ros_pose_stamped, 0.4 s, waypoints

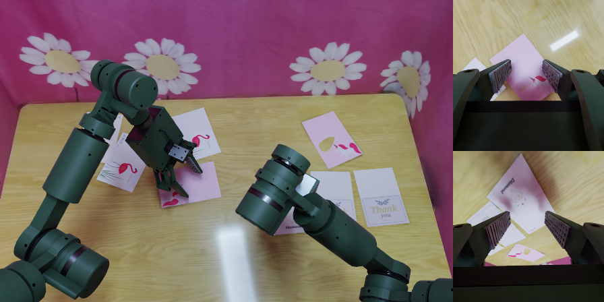R 380 -138 51, 20 -16 -97, 62 78 -1, 61. L 447 83 30, -21 -33 -92, -85 52 0, 58. Camera 54 36 929, 46 -4 -89, -10 -100 0
right_pose: {position: {x: 0.3802, y: -0.1381, z: 0.0511}, orientation: {x: 0.327, y: 0.936, z: -0.046, w: 0.121}}
right_gripper: {position: 0.0609}
left_pose: {position: {x: 0.4470, y: 0.0829, z: 0.0304}, orientation: {x: 0.480, y: -0.855, z: 0.095, w: 0.173}}
left_gripper: {position: 0.0577}

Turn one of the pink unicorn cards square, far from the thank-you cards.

right_pose: {position: {x: 0.3801, y: -0.1381, z: 0.0511}, orientation: {x: 0.326, y: 0.936, z: -0.045, w: 0.122}}
right_gripper: {position: 0.0596}
left_pose: {position: {x: 0.4472, y: 0.0838, z: 0.0241}, orientation: {x: 0.480, y: -0.855, z: 0.094, w: 0.172}}
left_gripper: {position: 0.0599}
